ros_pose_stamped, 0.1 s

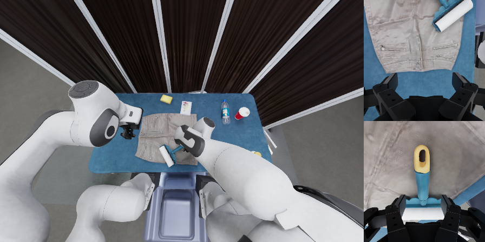R 286 -1 94, -29 38 -88, -79 -61 0, 55. L 327 257 319, -1 -1 -100, -100 -2 1, 85. Camera 190 -3 874, 35 3 -94, 11 -99 1
right_pose: {position: {x: 0.2859, y: -0.0011, z: 0.0941}, orientation: {x: -0.869, y: 0.430, z: 0.222, w: 0.107}}
right_gripper: {position: 0.0547}
left_pose: {position: {x: 0.3275, y: 0.2566, z: 0.3191}, orientation: {x: 0.715, y: -0.699, z: -0.001, w: 0.010}}
left_gripper: {position: 0.0849}

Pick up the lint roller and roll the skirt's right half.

right_pose: {position: {x: 0.2881, y: -0.0006, z: 0.0400}, orientation: {x: -0.873, y: 0.424, z: 0.216, w: 0.104}}
